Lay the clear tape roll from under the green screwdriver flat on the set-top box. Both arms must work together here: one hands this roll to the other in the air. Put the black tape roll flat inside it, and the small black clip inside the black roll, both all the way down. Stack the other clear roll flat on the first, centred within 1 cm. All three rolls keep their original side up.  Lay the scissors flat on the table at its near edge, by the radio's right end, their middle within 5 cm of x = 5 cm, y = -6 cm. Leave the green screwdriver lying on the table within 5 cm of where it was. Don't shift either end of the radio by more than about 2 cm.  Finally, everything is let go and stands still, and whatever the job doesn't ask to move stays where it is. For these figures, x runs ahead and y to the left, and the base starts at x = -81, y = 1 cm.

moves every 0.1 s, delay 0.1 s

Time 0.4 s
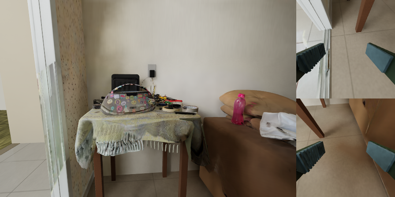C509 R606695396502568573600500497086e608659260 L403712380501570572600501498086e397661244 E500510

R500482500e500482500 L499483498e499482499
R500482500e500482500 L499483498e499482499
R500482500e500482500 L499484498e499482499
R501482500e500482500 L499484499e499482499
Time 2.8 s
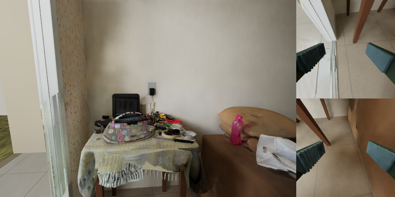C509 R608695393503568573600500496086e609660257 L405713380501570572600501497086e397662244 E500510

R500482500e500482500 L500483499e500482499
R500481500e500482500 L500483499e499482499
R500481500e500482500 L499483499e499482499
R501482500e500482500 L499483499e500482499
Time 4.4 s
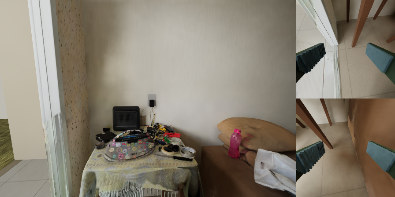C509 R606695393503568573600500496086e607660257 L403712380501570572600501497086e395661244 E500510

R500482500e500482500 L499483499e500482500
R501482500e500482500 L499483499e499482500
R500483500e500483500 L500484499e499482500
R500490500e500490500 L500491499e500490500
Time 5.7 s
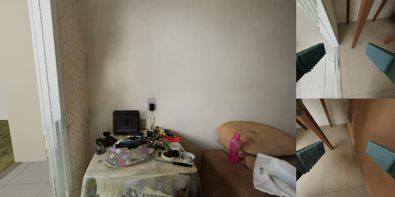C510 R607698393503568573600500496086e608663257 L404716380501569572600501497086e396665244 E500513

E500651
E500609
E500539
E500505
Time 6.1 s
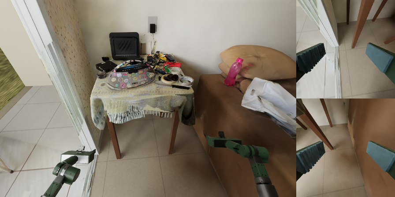C538 R605689392503568573600500496086e606654256 L402707379502569572600501497086e393656243 E500539

hold
hold
R490479497499499500500 L507478496499502500500
R479458493498497500500 L514456491499504500500
R475449492498497500500 L517448490499505500500
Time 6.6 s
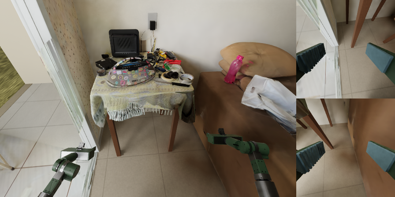C539 R601681390502570572600499498086e604654257 L404698377504570571600501494086e392656243 E500540

R475450491498497500500 L516448490499505500500
R475450492499497500500 L516448490499505500500
R475451492498497500500 L516448490499505500500
R473451493498496500500 L516448491499505500500
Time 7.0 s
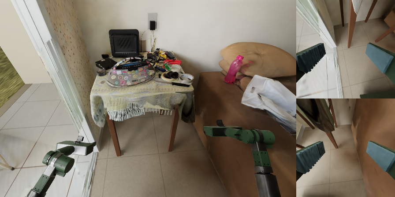C539 R592663386499572570600499502086e601652264 L410680372508572569599501488086e390655245 E500540

R471451495498496500500 L516448491499505500500
R468453497498497500500 L517447492499505500500
R466454499499497500500 L518447493499505500500
R463456502499496500500 L519447495500505500500
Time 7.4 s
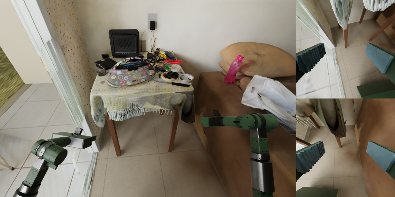C539 R579644384496574567600499507086e596648277 L417658368513574567598501481086e389654256 E500540

R460458504499496500500 L519447497500505499500
R457461506 L520447498499508500500
R455464508500497500500 L521446499499510501500
R453468511500497500500 L522446501499514502500
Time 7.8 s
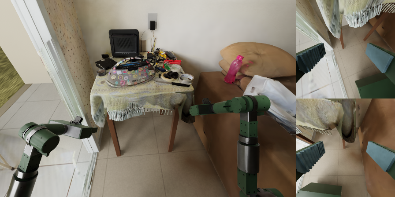C539 R562627386493575566599499511086e585640292 L425637366519575563596500471086e391649275 E500540

R452470513501497500500 L523446502498518502500
R452473515 L523447504498520503500
R451475515500497500500 L523447505498520503500
R450475515500497500500 L524447506498519503500e492448557
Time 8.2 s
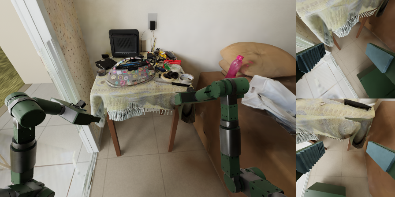C539 R543616392490574566599499515086e573630303 L435616366532578554584502447086e393635301 E500540

R450475516500497500500 L525447507498519502500e487444552
R450475516 L523448508498519503500
R450475516501497501500 L524448508498518503500
R470484509 L525448507498519503500e494439536
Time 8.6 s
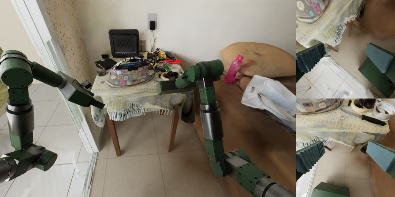C539 R522607399488575565598500519086e561620310 L446595369542582539566502425086e392613321 E500540

R492494502 L525449507498519503500e486435531
Re506498505 L522449507498518503500
Re507498505 L524448507498519502500
L526448506498519502500e505433518
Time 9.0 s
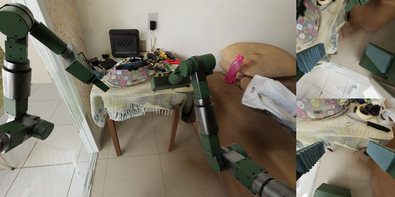C539 R517604400487574566598500520086e559616312 L456574372548585523542501409086e393588334 E500540

L525449506498518503500e505431514
L513469504499510502500
L504489501
hold
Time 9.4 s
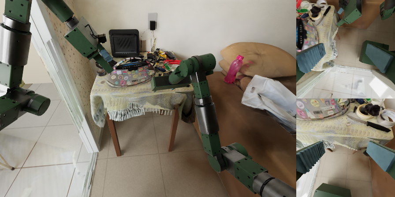C539 R517604400487574566598500520086e559616313 L464558374549586512524500403086e396567339 E500540

hold
B505498500
B509496500
B514494500
B517493500
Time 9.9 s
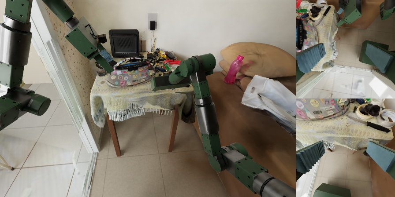C539 R518604401487574566598500520086e560616313 L464558374549586512523500403086e396567339 E500540

B518492500
B518492500
B517491500
B517491500
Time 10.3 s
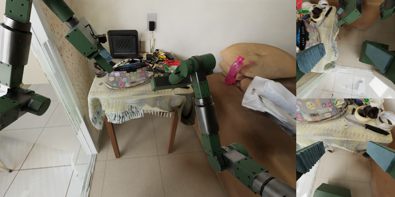C540 R519607396487574566598500519086e561619308 L466561370549586512523500403086e397570335 E500540

B517491500
B518492500
B518492500
B518492500
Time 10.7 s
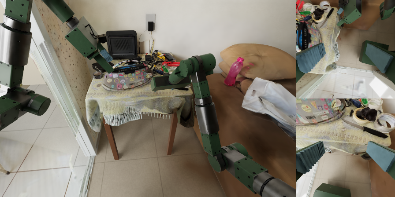C540 R519605396487574566598500519086e560617308 L465559370549586512523500403086e397568336 E500540

B518492500
B518492500
B517492500
B517492500
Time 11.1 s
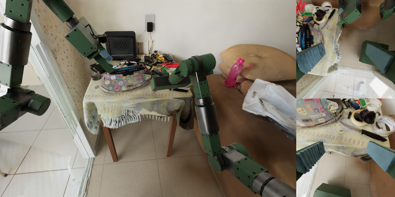C540 R521605397487574566598500520086e563617309 L468559371549586512523500403086e399568336 E500540

B517491500
B518491500
B518491500
B518492500
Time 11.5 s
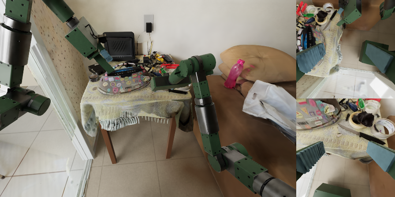C540 R519605400486574566598500521086e562617312 L466560373549586512524500403086e398568337 E500540

B518492500
B518492500
B517492500
B517491500
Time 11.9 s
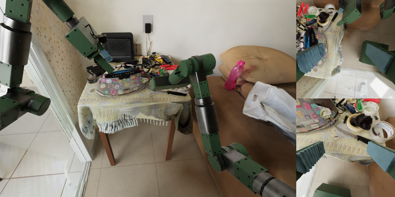C539 R520606397487574566598500520086e562617309 L466560370549586512523500403086e398569336 E500540

B517492500
B518492500
B518492500
B518491500
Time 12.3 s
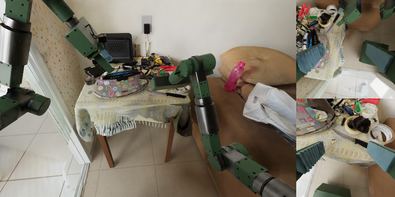C539 R520603398487574566598500519086e561614310 L466557372549586512523500403086e398566337 E500540

B518491500
B518491500
B518492500
B518492500
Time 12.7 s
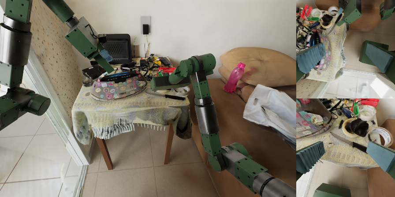C540 R520606397487574566598500520086e562618310 L467561370549586512524500403086e398569336 E500540

B517492500
B517492500
B517492500
B517492500
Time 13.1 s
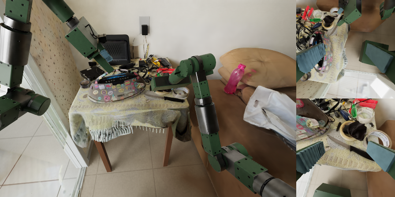C539 R519605397487574566598500520086e561617309 L465560370549586512524500403086e397568335 E500540

B518491500
B518491500
B518491500
B518492500
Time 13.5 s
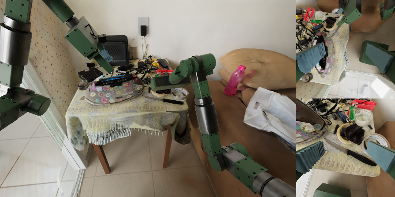C540 R521605397487574566598500519086e562617309 L467560370549586512523500403086e399568336 E500540

B518492500
B518492500
B517492500
B517492500
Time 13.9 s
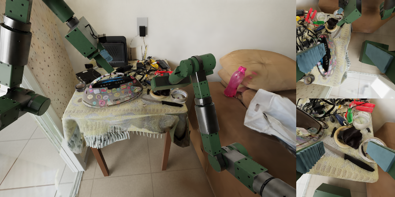C540 R520605397486574566598500521086e563617310 L467560370549586513525500403086e399568334 E500540

B517492500
B517491500
B518491500
B518491500
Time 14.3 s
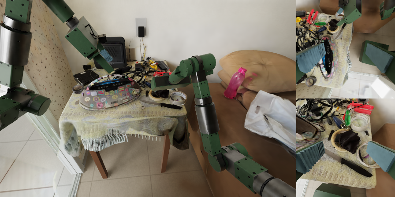C540 R521606397487574566598500520086e563617309 L468560370549586512524500403086e399568335 E500540

B518492500
B518492500
B518492500
B518492500
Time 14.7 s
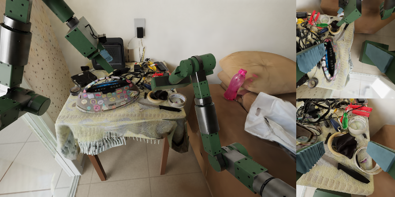C540 R519604399487574566598500520086e561616312 L466559373549586512524500403086e398567338 E500540

B518491500
B517491500
B517491500
B517492500
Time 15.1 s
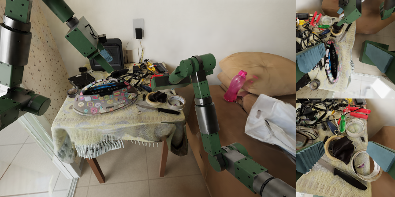C539 R523606401487574566598500520086e565618313 L470561374549586512524500403086e402569339 E500540

B518492500
B518492500
B518492500
B518492500
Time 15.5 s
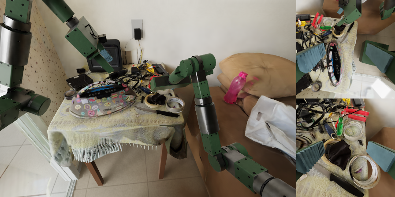C540 R518605397487574566598500520086e559616309 L464559370549586512523500403086e396567335 E500540

B517492500
B517492500
B517491500
B518491500
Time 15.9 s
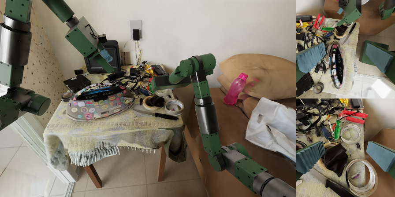C540 R520608398487574566598500520086e563620311 L467563372549586512524500403086e399571337 E500540

B518491500
B518492500
B518492500
B518492500
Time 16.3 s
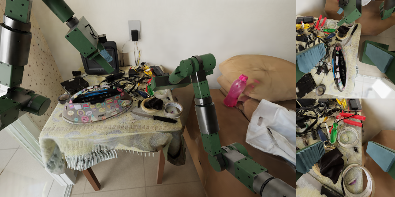C540 R524602399487574566598500520086e566613311 L471556372549586512524500403086e402564337 E500540

B518492500
B518491500
B517491500
B517491500
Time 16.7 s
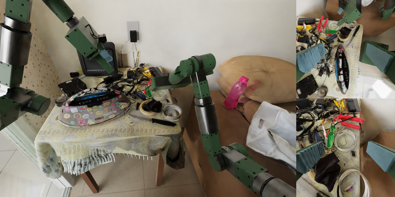C539 R519605401487574566598500519086e560617313 L466560374549586512523500403086e397568340 E500540

B517492500
B517492500
B518492500
B518492500
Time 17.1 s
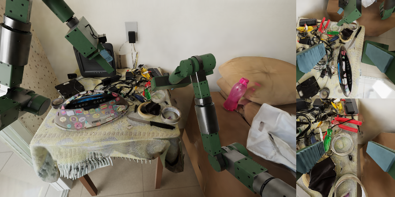C540 R519603399487574566598500520086e561614311 L466557372549586512524500403086e398565337 E500540

B518492500
B518492500
B518492500
B518491500
